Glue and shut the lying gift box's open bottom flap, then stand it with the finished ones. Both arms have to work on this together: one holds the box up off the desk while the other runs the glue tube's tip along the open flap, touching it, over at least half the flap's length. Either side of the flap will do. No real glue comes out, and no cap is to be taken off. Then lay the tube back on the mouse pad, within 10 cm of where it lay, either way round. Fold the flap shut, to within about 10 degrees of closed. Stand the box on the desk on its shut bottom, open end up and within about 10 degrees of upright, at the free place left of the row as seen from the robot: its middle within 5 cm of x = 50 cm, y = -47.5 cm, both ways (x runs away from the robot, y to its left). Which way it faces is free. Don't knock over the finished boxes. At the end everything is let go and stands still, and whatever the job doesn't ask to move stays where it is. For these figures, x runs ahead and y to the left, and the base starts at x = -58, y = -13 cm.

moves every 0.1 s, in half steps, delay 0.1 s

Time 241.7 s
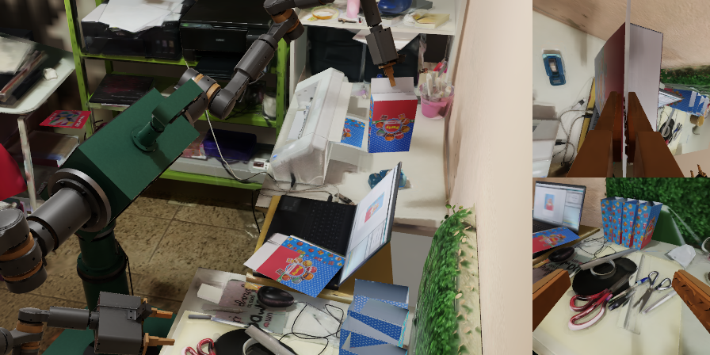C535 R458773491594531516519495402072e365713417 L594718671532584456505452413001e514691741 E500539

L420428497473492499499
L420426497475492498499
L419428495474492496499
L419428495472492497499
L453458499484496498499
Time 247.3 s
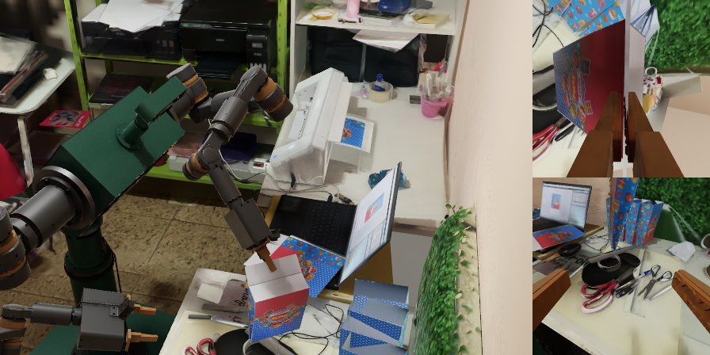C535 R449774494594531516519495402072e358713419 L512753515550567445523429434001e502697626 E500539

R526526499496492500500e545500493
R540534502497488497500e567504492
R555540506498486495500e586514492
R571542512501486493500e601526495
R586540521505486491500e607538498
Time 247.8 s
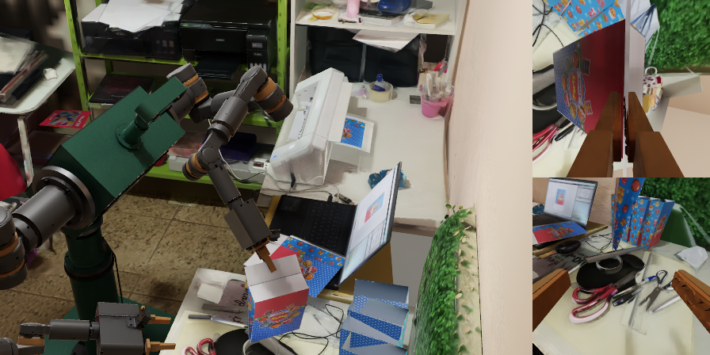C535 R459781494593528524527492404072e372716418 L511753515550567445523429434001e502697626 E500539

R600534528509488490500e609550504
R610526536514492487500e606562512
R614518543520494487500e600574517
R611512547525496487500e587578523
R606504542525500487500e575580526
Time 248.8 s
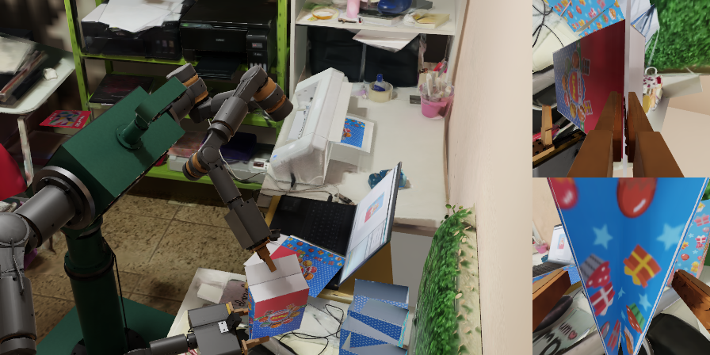C535 R507788509594500533532517407072e411746426 L512753515550567445523429434001e502697626 E500539

hold
hold
hold
hold
R500500500500500500460
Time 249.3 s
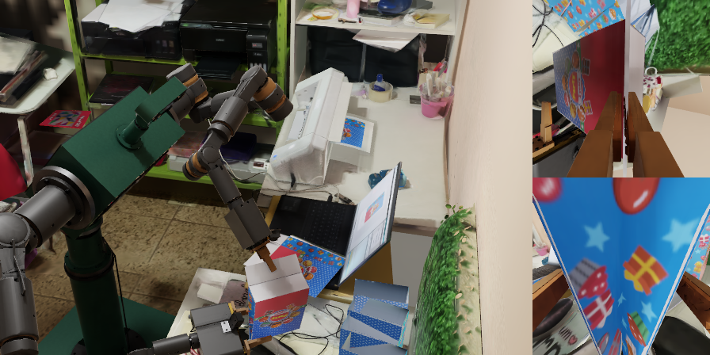C535 R507788509594500533532518407072e412747426 L512753515550567445523429434001e502697626 E500539

R500500500500500500460
R500498500500500500460
R500498500500500500460
R500500500500500500460
R500500500500500500471
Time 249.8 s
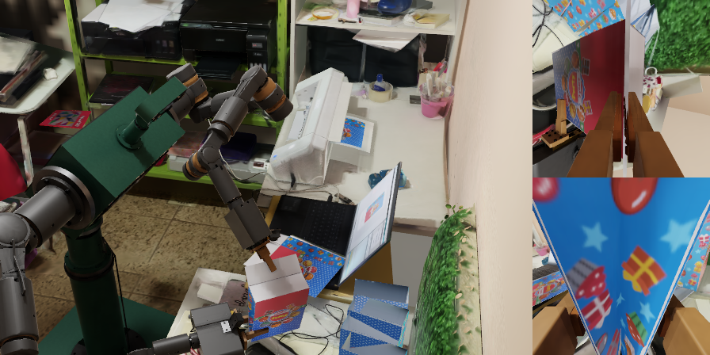C535 R507788510594500533532518407026e412747426 L512753515550567445523429434001e502697626 E500539

R500500500502500499478
R500500500500500500478
R500500500500500500478
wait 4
L500498500500500500521
L500498500500500500521
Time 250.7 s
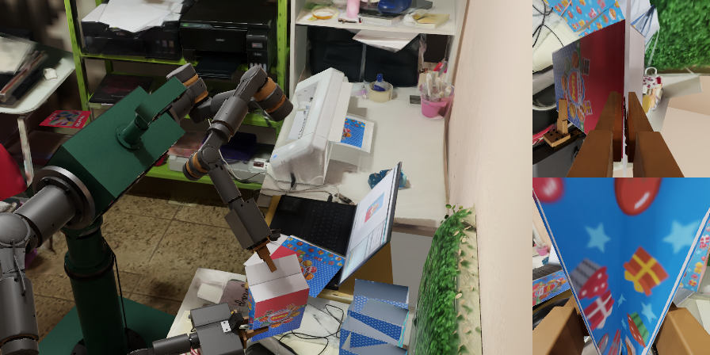C535 R508788510594500533533518407023e412747426 L512753515550567445523429434007e502697626 E500539

L500500500500500500514
hold
hold
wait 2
L493488510
L488476518
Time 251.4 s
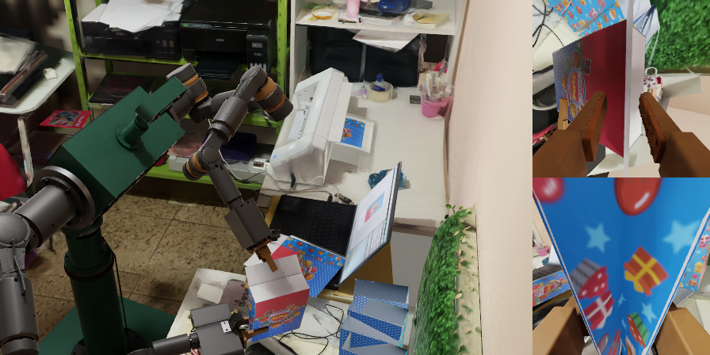C535 R508788510594500533533518407023e412747426 L511752516550567445523429434021e503696628 E500539

L484462533504504498506
L484454547508506499506e521480532
L494454551516512502500e522484534
L501462552523518503500
L505464555525518502500
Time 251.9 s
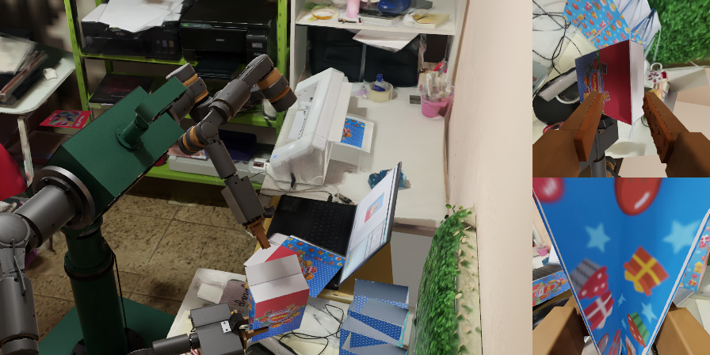C535 R508788509594500533532518407023e412747426 L508743526546573449518436425026e506692633 E500539

L504460553524518500500
L502474530513510501500
L501490506
hold
hold
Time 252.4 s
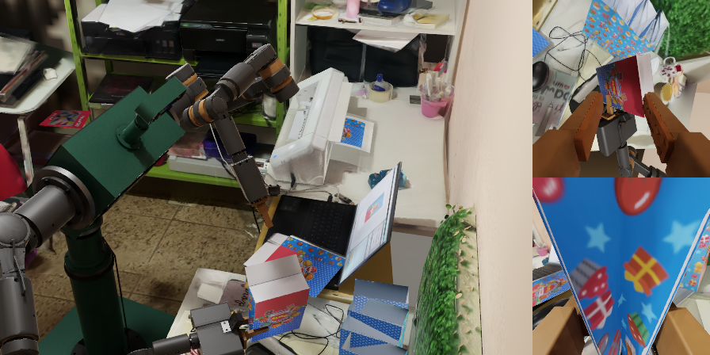C535 R508788509594500533532518407023e412747426 L509737534541579455510447416026e508689638 E500539

hold
L498520501504502500500e501510493
L496574506517506499500e509540476
L489640514530512500500e516580458
L469690523540518502500e518614446
L445714533545524504500e509638441
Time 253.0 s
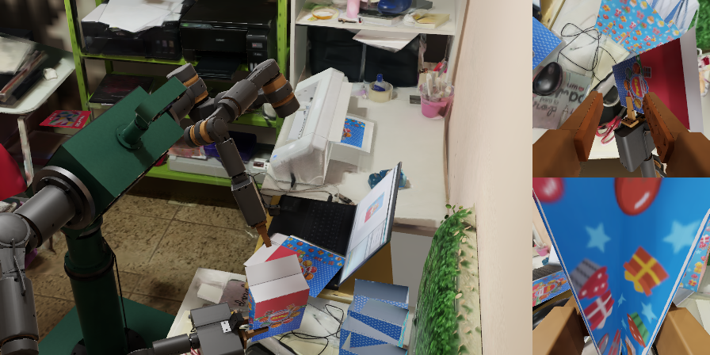C535 R508788509594500533532518407023e412747426 L508757536539585465505460408027e509700633 E500539

L422716541546530506500e497650444
L406696549542532505500e483646453
L400660546536530506500e475628463
L414616538527526508500e473600475
L443568523516516506500e481560487
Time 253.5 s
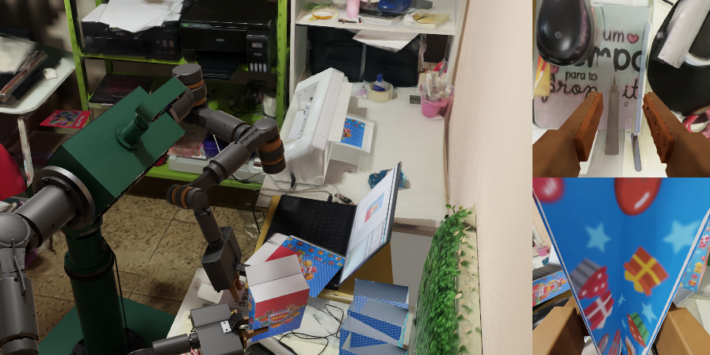C535 R508788509594500533532518407023e412747426 L485808549529595492477499403027e507733620 E500539

L476526511505506502500e494522496
L495504502
hold
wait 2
L503508501500498500500
L503516501
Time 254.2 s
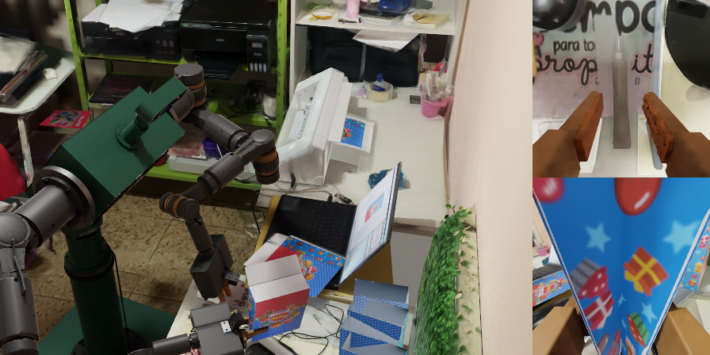C535 R508788509594500533532518407023e412747426 L482811550528596493475501403027e505740619 E500539

L503512501
L501510502500498500500
L501512502
L503514501500498500500
L503512501
